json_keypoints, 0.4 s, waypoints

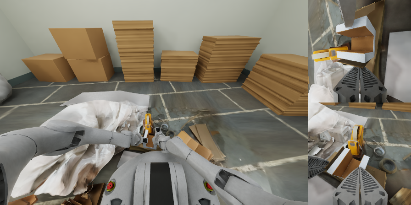R 524 14 176, 60 16 -79, 26 -96 0, 0. L 524 155 144, 50 -7 -87, -86 12 -50, 0. Base. Camera 44 25 976, 78 0 -63, 0 -100 0
{"right": {"points": [452.6, -5.8, 270.7, 521.4, 23.2, 176.2, 526.6, 3.9, 176.2]}, "left": {"points": [464.2, 164.1, 248.3, 515.2, 156.5, 139.4, 532.3, 154.0, 149.5]}, "base": [0.0, 0.0, 0.000]}

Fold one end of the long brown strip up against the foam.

{"right": {"points": [452.6, -5.7, 270.7, 521.4, 23.4, 176.3, 526.7, 4.1, 176.3]}, "left": {"points": [463.3, 157.7, 246.7, 514.4, 150.3, 137.9, 531.5, 147.8, 147.9]}, "base": [-0.1, -0.2, 0.000]}
